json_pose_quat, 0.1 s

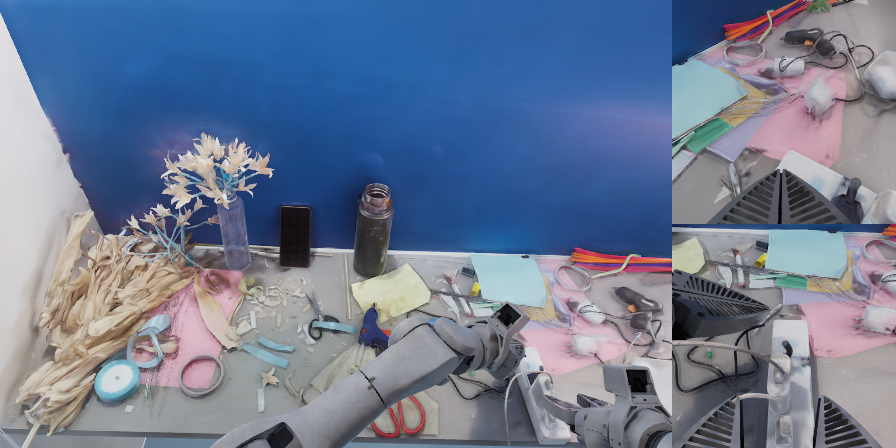R 360 -393 119, 66 1 -75, 2 -100 0, 56. L 495 -360 80, 44 -65 -62, -83 -55 0, 0. Camera -35 39 876, 75 -2 -66, 1 -100 3
{"right": {"position": [0.360, -0.393, 0.119], "rotation": [0.002, -0.936, -0.010, -0.351], "gripper": 0.056}, "left": {"position": [0.495, -0.360, 0.080], "rotation": [0.205, 0.793, -0.426, 0.385], "gripper": 0.000}}

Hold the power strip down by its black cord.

{"right": {"position": [0.366, -0.393, 0.117], "rotation": [0.000, -0.935, -0.010, -0.353], "gripper": 0.055}, "left": {"rotation": [0.205, 0.793, -0.426, 0.384]}}
